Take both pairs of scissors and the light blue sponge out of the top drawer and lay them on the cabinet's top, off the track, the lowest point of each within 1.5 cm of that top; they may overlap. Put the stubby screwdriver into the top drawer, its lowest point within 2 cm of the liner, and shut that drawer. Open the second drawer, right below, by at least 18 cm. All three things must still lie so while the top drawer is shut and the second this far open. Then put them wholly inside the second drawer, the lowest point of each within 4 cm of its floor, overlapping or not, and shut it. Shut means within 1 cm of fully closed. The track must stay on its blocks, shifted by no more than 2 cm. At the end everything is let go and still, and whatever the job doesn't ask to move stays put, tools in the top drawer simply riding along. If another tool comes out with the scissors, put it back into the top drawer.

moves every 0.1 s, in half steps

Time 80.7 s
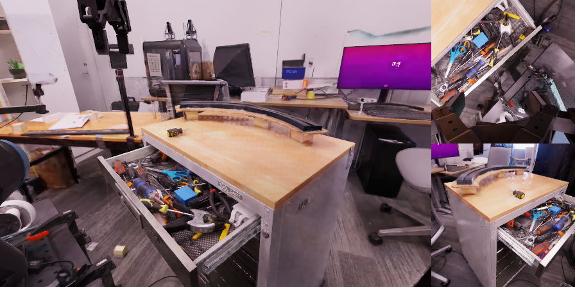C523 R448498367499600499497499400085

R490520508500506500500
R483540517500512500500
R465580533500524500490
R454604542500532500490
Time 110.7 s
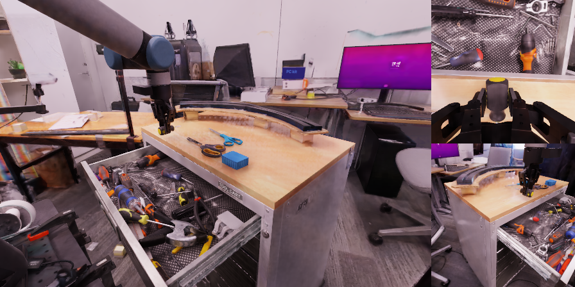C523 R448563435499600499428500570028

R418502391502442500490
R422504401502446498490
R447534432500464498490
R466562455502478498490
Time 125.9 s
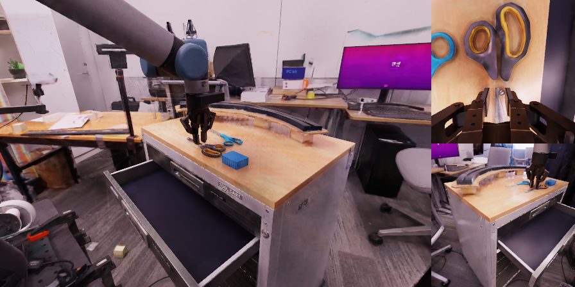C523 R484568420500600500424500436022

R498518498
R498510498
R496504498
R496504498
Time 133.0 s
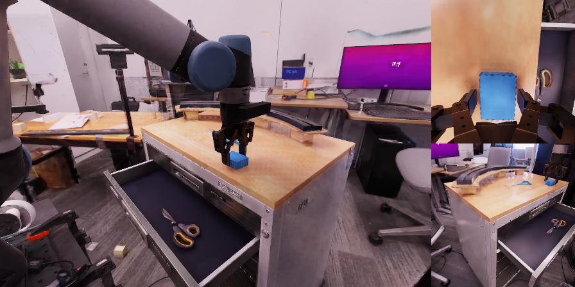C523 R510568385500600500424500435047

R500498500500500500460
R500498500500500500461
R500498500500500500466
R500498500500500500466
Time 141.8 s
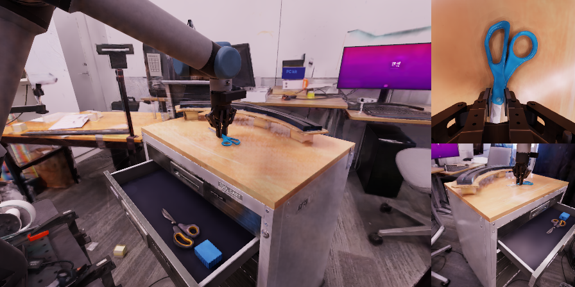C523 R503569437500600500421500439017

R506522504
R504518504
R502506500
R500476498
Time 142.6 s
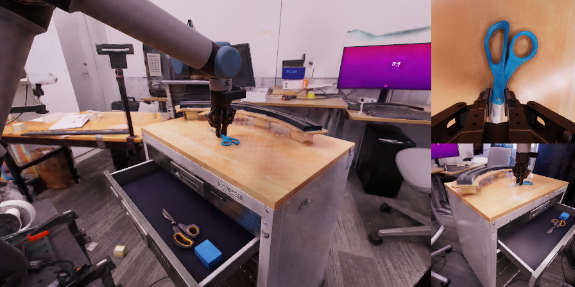C523 R502569437500600500421500439017

hold
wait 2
R498480498
R496458498
R469456485
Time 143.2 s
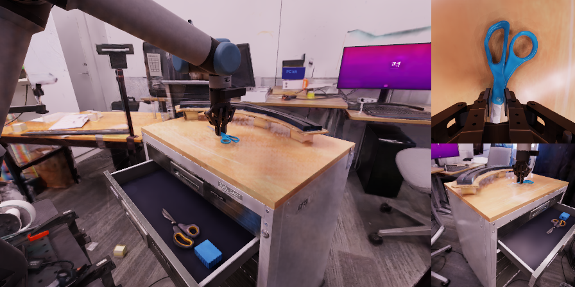C523 R501566437499600500421499439017

R445466472
R404482452500498498490
R384484443500496498490
R367490433
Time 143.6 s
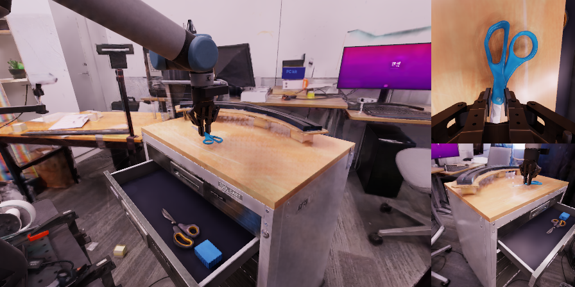C523 R484564428499600499422499438017

R367490433502496500490
R367490433
R365490433
R367494437500498498490
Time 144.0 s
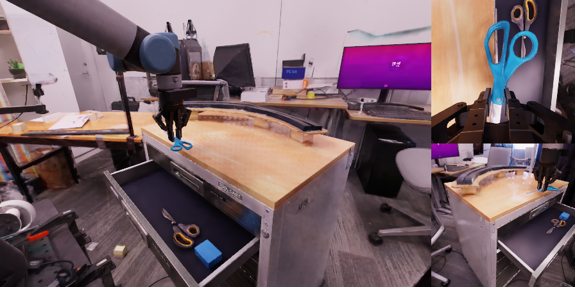C523 R460563415499600500423499437017

R369500439
R395528466
R415554487502498498490
R441596520
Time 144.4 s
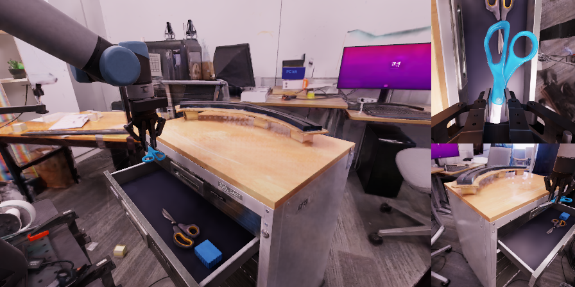C523 R441570410500600500423500436017

R449618536
R456634548
R456634548
R464638541
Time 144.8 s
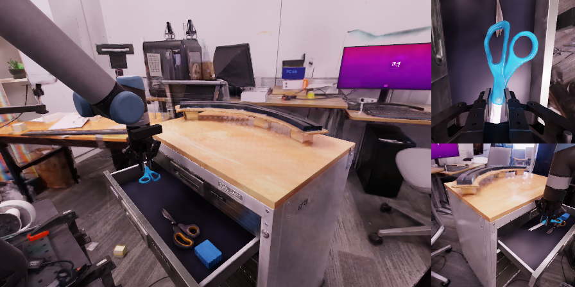C523 R433594418500600500424500435017

R469640535
R483626519
R490610506
R498574498
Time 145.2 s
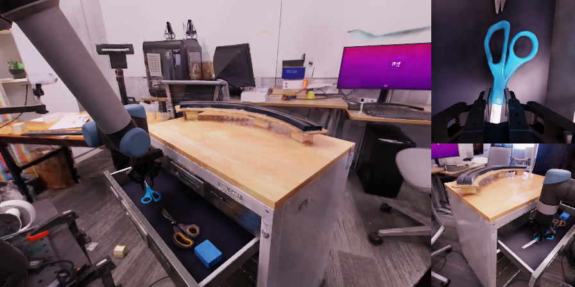C523 R430616421500600500424500435017

R498550498
R500522500500500500517
R500512500500500500517
R500502500500500500517
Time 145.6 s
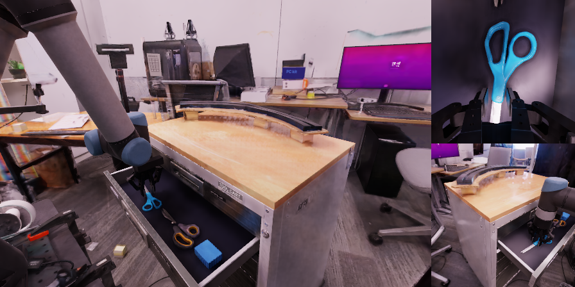C523 R430621421500600500424500435030

R500500500500500500508
hold
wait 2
R500472500500514500500
R500446500500528500500
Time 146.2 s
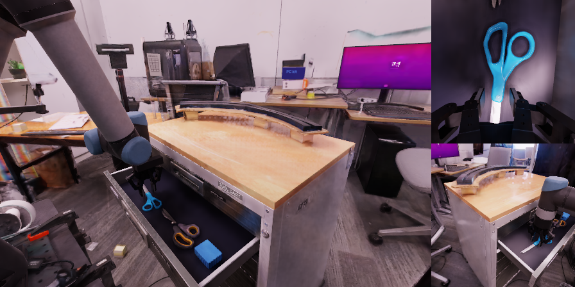C523 R430620421500600500423500437034

R500402500500554500500
R500378500500568500500
R488392490500580500494
R473428479502578498494
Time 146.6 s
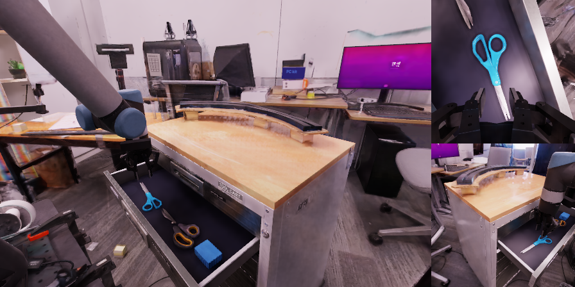C523 R429601420499600499403499478031

R452470460502584498486
R440486450500588498491
R434498445500594500484
R434500445500594500491
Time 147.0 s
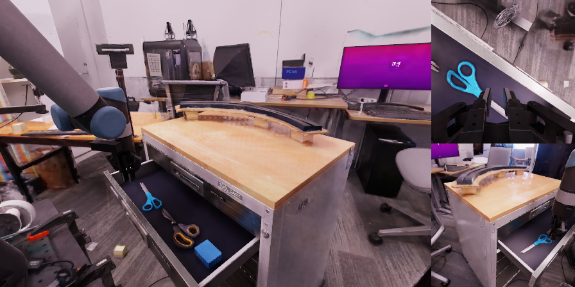C523 R418599410499600499406500534014

R438498446502588498482
R440498450500584498490
R457514466500560498491
R471530477500540500500
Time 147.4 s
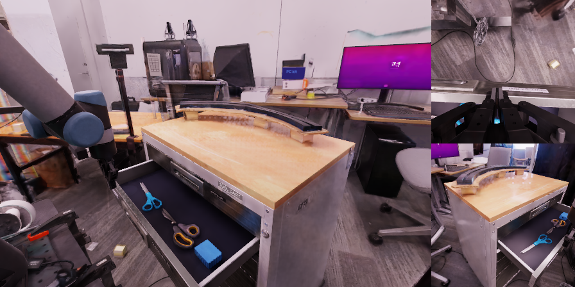C523 R408600402500600499432500573001

R492548492502516500500
R500552500502506500500
R508536510
R512514510
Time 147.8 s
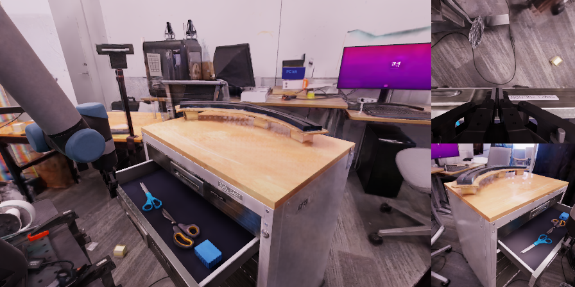C523 R408608402500600500435500576001

R515500513
R517500513
R521500519504500496499
R527500521508500492499
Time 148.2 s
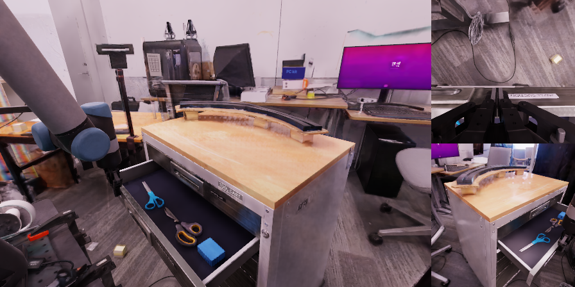C523 R411608404501600501435500576001

R545502536517500479499
R560502550525500469499
R572504561530500461499
R575504563532500461499
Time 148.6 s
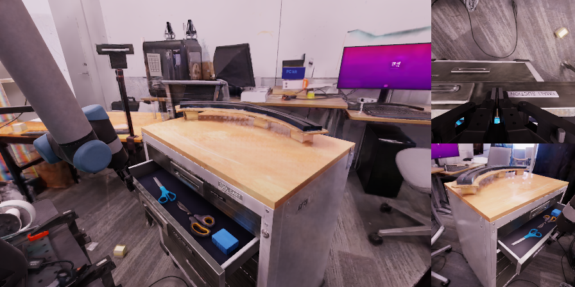C523 R421609413519597517435500576001

R577504565523500473499
R577502563511500486499
R577498563
R572498559
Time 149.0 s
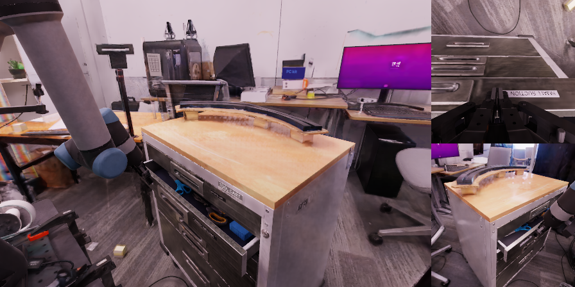C523 R434609424528593524435500576001

R562498552
R556500546
R541500534
R535500529
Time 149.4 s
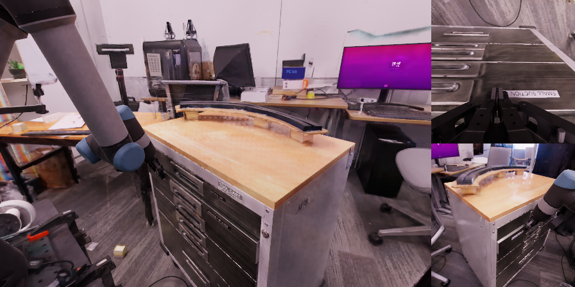C523 R443609432528593524435500576001

R519498515
R510498508
hold
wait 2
R481490485
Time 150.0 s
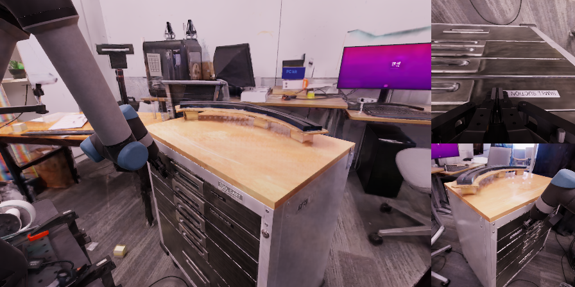C523 R445609433528593524435500576001

R461480468
R438442448494500508540
R432408443487500517540
R442404452487500517540
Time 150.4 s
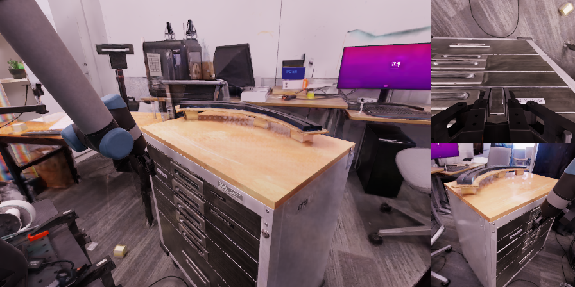C523 R434598424522596519435500576023

R459426466490500512540
R479464485496500506540
R490482494498500502540
R498498500500500500532
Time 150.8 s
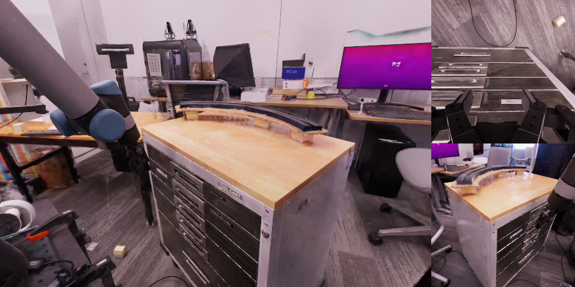C523 R430592421518597516435500576072

R500498500500500500519
R500498500500500500507
hold
hold
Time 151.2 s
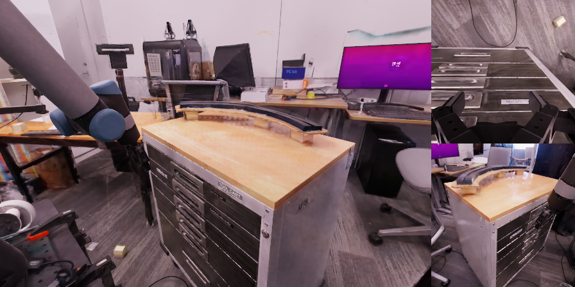C523 R430592421518597516435500576085

hold
hold
hold
hold
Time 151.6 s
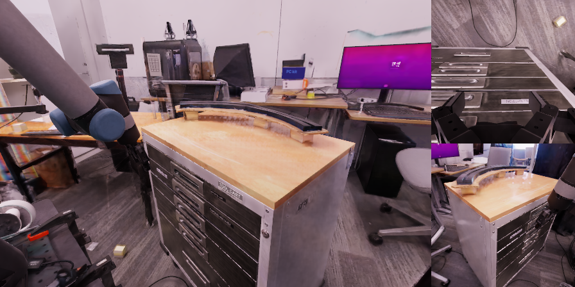C523 R430592421518597516435500576085

hold
hold
hold
hold
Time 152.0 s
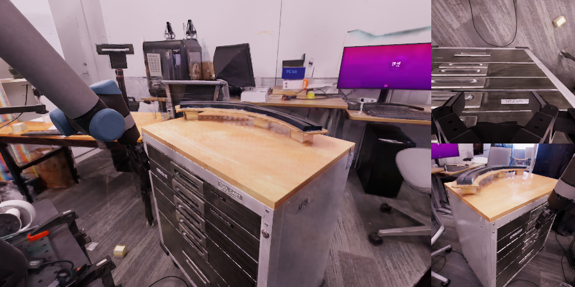C523 R430592421518597516435500576085

hold
hold
hold
hold
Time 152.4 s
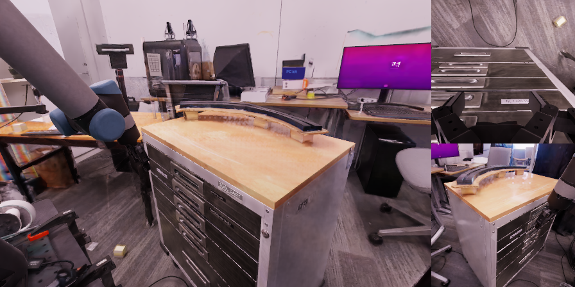C523 R430592421518597516435500576085

done
